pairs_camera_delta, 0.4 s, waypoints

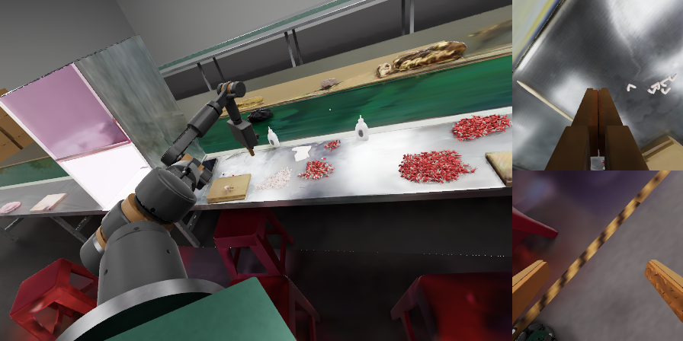R 743 682 183, 69 41 59, 44 42 -80, 72. L -18 -73 1015, 34 75 57, 49 37 -79, 0. Base. Head 63 49. Camera 545, -34 -75 -56

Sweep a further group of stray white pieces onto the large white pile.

R: position x=+0 y=+0 z=-1 rotation rx=+0.0 ry=+0.1 rz=+0.0 | L: position x=+3 y=+6 z=+0 | head pan=-0.2 tilt=-0.1
